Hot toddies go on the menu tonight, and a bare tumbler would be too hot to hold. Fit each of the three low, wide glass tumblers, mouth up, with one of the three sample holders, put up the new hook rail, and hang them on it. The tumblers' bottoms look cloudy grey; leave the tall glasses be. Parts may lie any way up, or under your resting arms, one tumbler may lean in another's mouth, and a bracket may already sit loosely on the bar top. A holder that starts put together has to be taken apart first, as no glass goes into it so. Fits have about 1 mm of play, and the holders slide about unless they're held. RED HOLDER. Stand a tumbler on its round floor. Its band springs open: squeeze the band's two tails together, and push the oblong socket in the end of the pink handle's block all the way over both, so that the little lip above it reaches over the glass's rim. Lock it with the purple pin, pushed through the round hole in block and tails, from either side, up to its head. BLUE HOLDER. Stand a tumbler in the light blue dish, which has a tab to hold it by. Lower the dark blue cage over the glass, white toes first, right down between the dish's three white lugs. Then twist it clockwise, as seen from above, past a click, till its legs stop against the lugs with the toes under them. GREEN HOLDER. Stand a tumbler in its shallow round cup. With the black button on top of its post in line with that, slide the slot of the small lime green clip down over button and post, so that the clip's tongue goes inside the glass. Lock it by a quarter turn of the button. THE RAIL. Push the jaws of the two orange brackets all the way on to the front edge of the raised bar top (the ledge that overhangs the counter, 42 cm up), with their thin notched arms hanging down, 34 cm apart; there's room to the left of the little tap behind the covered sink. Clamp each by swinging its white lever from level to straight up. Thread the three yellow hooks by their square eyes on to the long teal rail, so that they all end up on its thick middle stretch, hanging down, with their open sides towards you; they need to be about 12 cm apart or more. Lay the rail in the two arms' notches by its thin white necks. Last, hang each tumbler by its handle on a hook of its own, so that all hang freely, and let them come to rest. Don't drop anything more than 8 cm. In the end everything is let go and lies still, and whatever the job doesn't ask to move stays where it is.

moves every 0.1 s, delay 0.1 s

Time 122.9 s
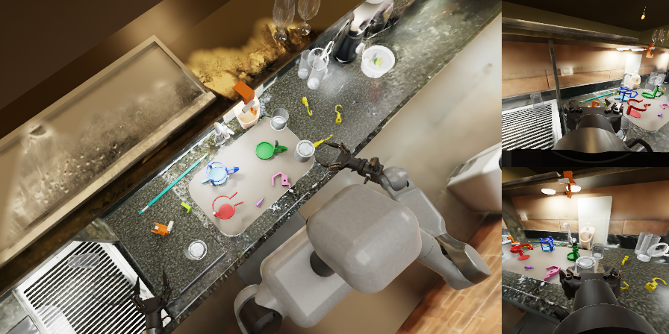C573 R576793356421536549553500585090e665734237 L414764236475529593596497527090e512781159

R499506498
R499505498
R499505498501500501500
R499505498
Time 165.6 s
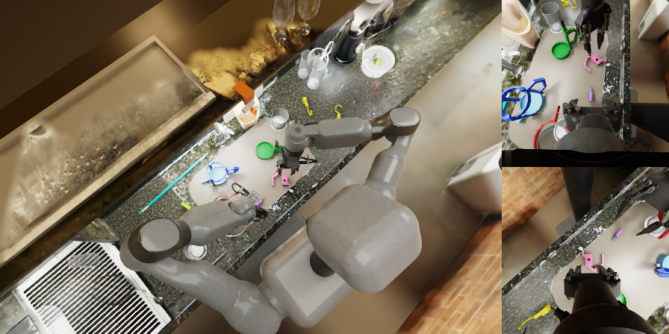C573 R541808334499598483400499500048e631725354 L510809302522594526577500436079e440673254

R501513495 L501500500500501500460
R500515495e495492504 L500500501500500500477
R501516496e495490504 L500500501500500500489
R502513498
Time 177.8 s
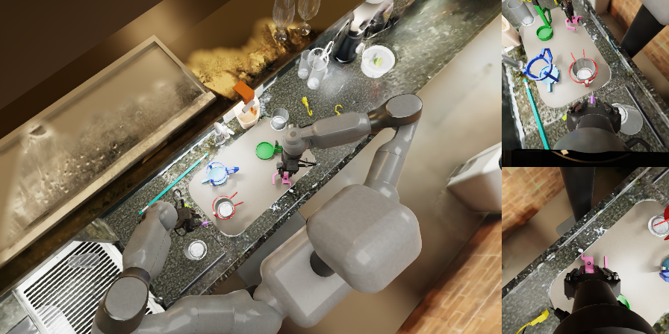C573 R542812332501598482400501500026e627708358 L453800284528596508530499404023e434664218

L533472518499499505500
L533489517499499505500e506494515
L533497515498499504500e503500519
L534498517499499504500
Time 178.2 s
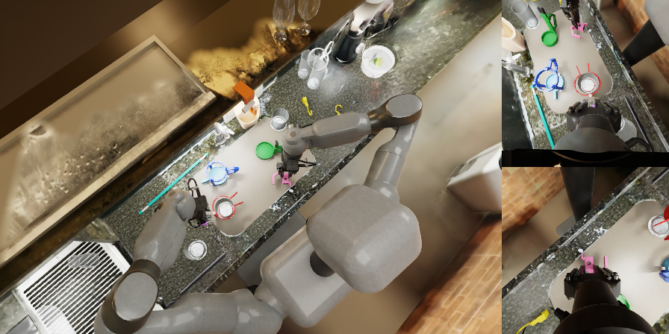C573 R541812332501598482400501500026e627708358 L465792291521598506533499406023e439658224

L533500518499499505500
L532501515499499504500
L520501509e505501518
L516500508499500502500
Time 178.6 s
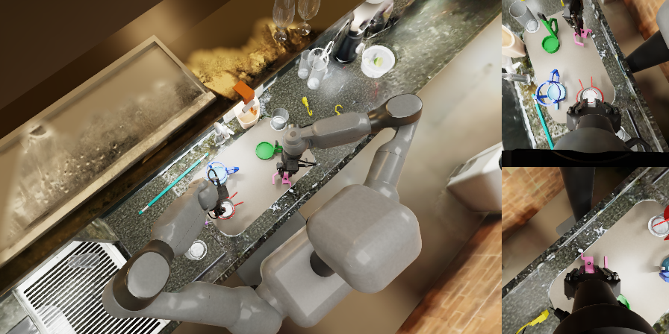C573 R541812332501598482400501500026e627708358 L477792297515599505535500406023e442657234

L515500509499499503500
L515500510500500503500
L511501508500499502500
L510501506499499502500e515492516
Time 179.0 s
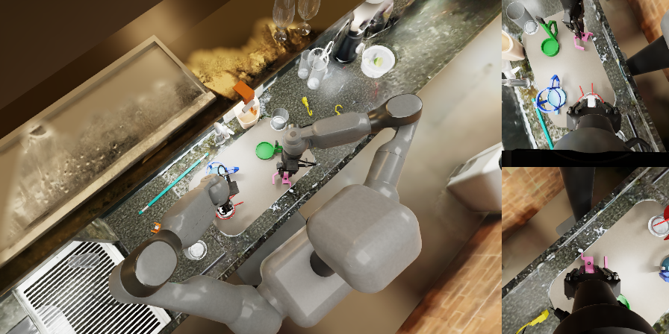C573 R541812332501598482400501500026e627708358 L482792300512599504536499407023e445656241

L507500506e517490515
L503499506
L502500506501499502500
L503500505
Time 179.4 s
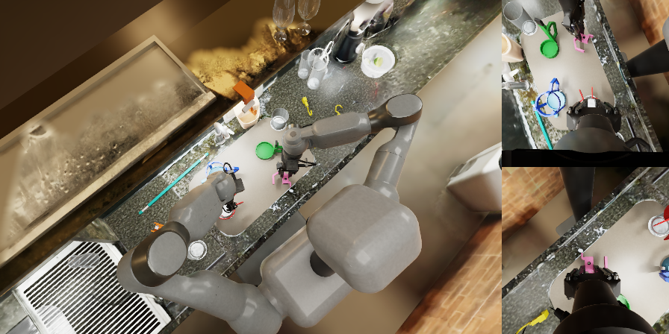C573 R541812332501598482400501500026e627708358 L485792301510599503537499407023e449654245

L504500504
L504500503500500501500e509496508
L504500503e510495508
L500500504
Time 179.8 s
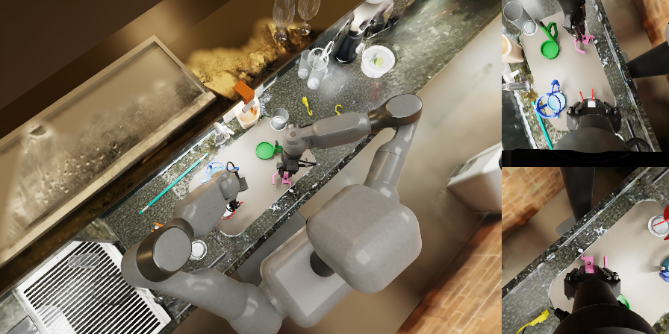C573 R541812332501598482400501500026e627708358 L487792302508600503537499407023e451653247

L499500503
L499500503
L499500502
L499500502
L499500502
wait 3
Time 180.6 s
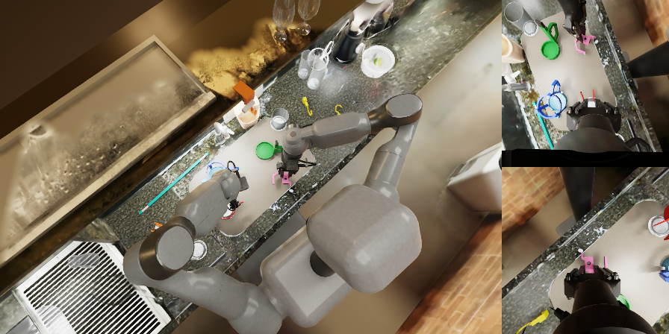C573 R541812332501598482400501500026e627708358 L487792302508600503537500407023e452653248

hold
L498500500500498500540
L497500499500497501540
L497499498500497501540
L499499498499499500536
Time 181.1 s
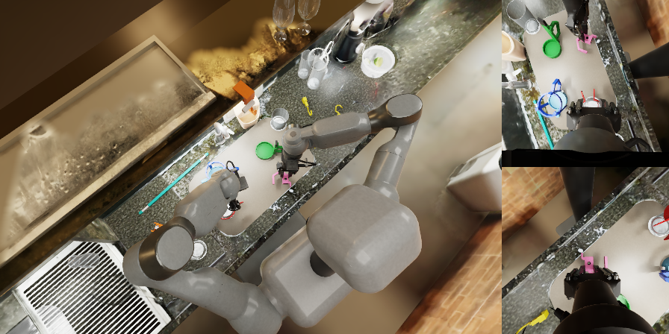C573 R541812332501598482400501500026e627708358 L486792303507600504540501408065e452653247

L500500498499500500524
L500500499500500500512
L501504499
L501509499
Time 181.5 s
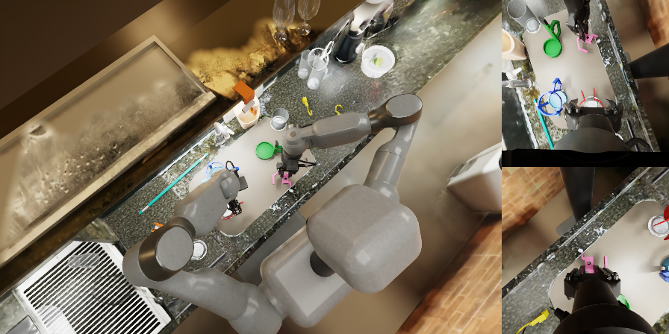C573 R541812332501598482400501500026e627708358 L486792303507600504540501408088e452653248

L502513498
L502513499
L501512499
L500510500
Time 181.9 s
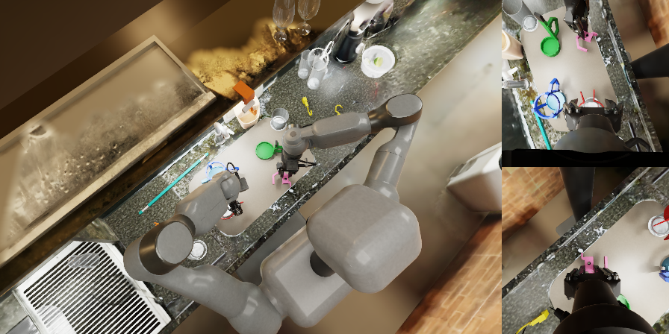C573 R541812332501598482400501500026e627708358 L486797302508600504540500408088e451656250

L501508500
L501506500
L501505500
L500505500
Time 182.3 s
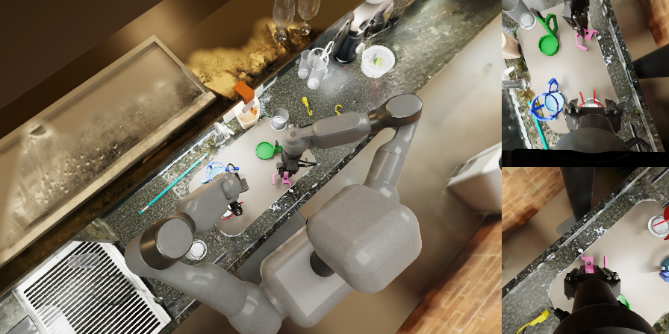C573 R541812332501598482400501500026e627708358 L487800302508600504540500408088e451657252

L500505500
L500505500
L501503500
hold
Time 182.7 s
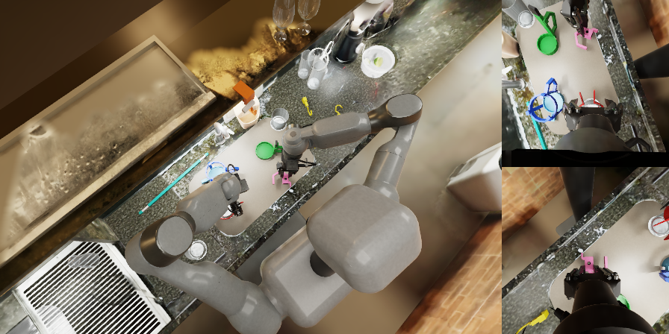C573 R541812332501598482400501500026e627708358 L487802302508600503540500408088e450658253

hold
hold
L501501500500500500460
L501501499500500500460
L501500497500500500460
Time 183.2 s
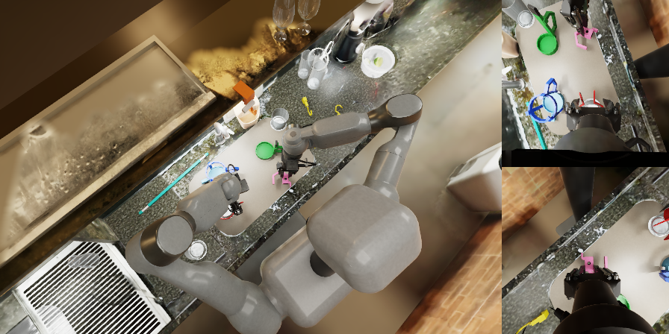C573 R541812332501598482400501500026e627708358 L487802303507600504540500408059e450659253

L502500496500500500460
L503500494499500500460
L501499496500500500466
L500499498500500500482
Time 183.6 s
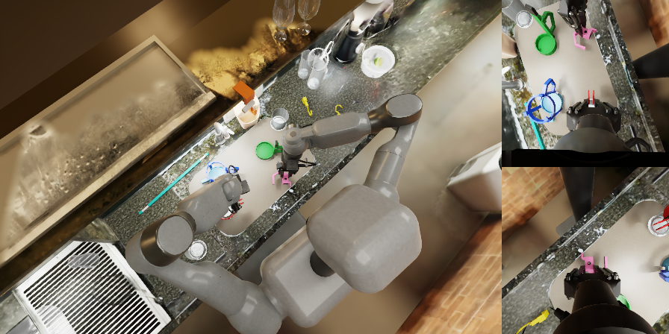C573 R541812332501598482400501500026e627708358 L488802301508600503540500408008e450659253

L500500498500500500493
L500500499500500500493
L500500499500500500493
L501500496500508500493
L502500492500515500492
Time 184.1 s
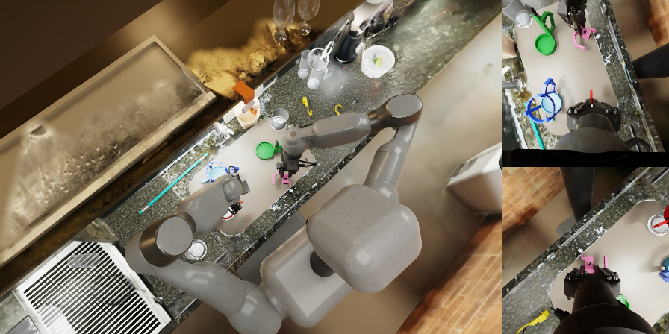C573 R541812332501598482400501500026e627708358 L488802300508600503536500407008e451658253

L502499492500518500492
L502499492500518500492
L501499492500517500492e491505494
L500500491500517500492e485509491
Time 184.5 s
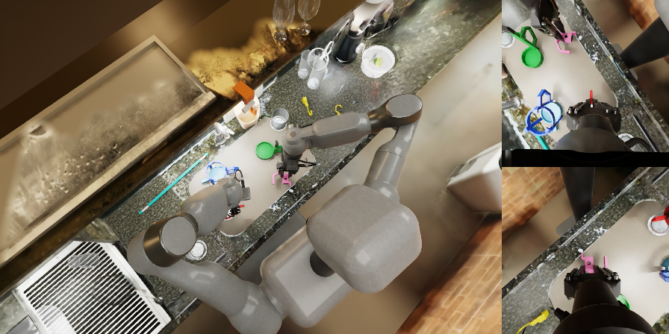C573 R541812332501598482400501500026e627708358 L488802297508600501509500400008e452657253

L502500492500517500492
L503499491500518500492
L501499491500518500492e490506493
L498499491500518500492e485510490
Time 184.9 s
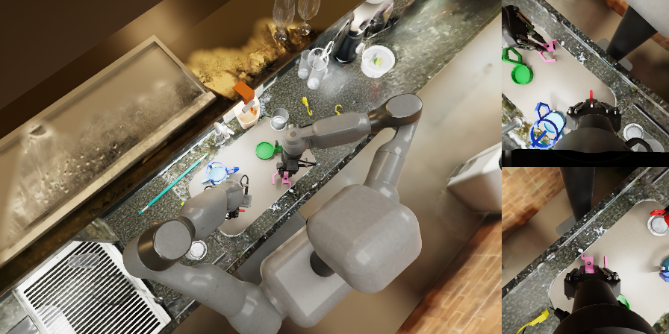C573 R541812332501598482400501500026e627708358 L488802293507600499483500401008e449658250

L500500493500517499492
L500500492500517499492
L498499493500516500492e493504493
L497499494500514500492e490507493
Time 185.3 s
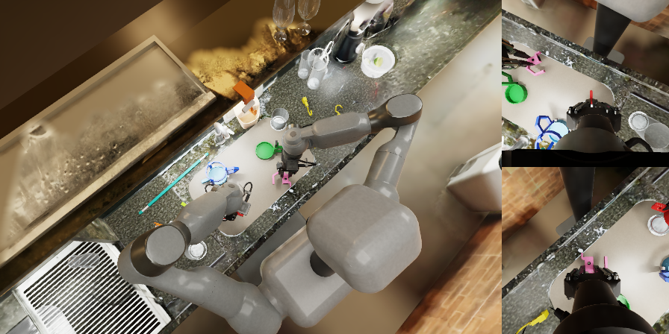C573 R541812332501598482400501500026e627708358 L487802289507600497459500409009e446660248

L499499496500511500492
L499500496500510500492
L498500496500511500492
L497499496500510500492e493505494
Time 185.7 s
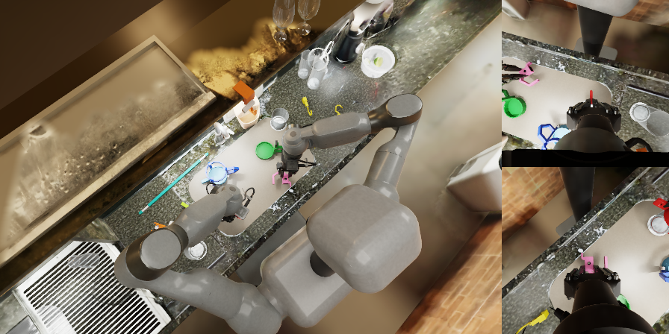C573 R541812332501598482400501500026e627708358 L486802288507600496444500417008e444661246

L499499497500507500492e492506494
L501500499500503499492
hold
hold
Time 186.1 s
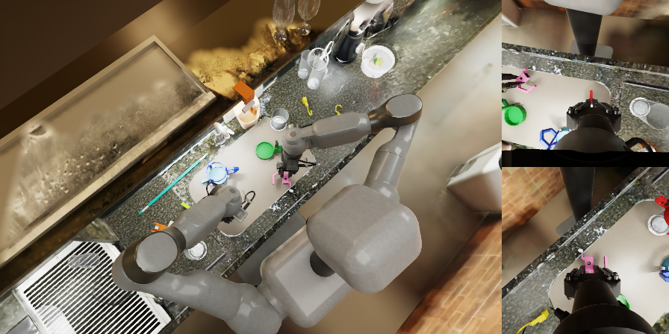C573 R541812332501598482400501500026e626708358 L486802287507600495439500421008e442662245

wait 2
R498495496497503498490
R496491493494506497490
R493488494493508497490
R495491497495506497490
